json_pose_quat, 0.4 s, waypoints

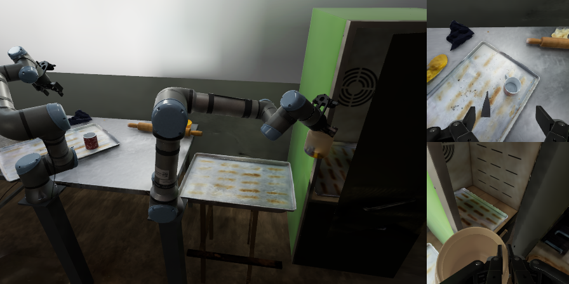R 116 -1059 443, 42 -67 -62, -79 -61 12, 10. L 377 409 433, 48 1 -88, 1 -100 0, 88. Camera -880 -711 965, 85 13 -52, 15 -99 0
{"right": {"position": [0.116, -1.059, 0.443], "rotation": [0.239, 0.818, -0.373, 0.368], "gripper": 0.010}, "left": {"position": [0.377, 0.409, 0.433], "rotation": [0.002, -0.969, -0.004, -0.249], "gripper": 0.088}}

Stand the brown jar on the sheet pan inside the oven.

{"right": {"position": [0.214, -1.181, 0.348], "rotation": [0.226, 0.831, -0.340, 0.378], "gripper": 0.000}}
